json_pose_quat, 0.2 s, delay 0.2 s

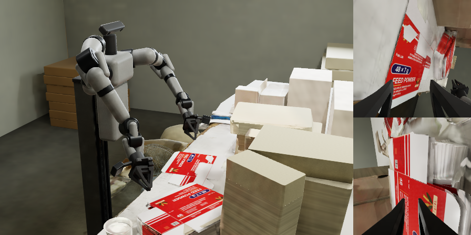R 401 -516 132, 64 -60 -48, -45 22 -87, 15. L 368 112 77, 53 -70 -47, 29 -37 88, 44. Camera 926 -1647 841, -33 88 -34, 94 35 0
{"right": {"position": [0.401, -0.516, 0.132], "rotation": [0.167, -0.398, 0.763, -0.481], "gripper": 0.015}, "left": {"position": [0.368, 0.112, 0.077], "rotation": [0.489, 0.812, 0.274, 0.163], "gripper": 0.044}}

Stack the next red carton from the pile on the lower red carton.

{"right": {"position": [0.389, -0.554, 0.114], "rotation": [0.224, -0.361, 0.717, -0.553], "gripper": 0.016}, "left": {"gripper": 0.045}}
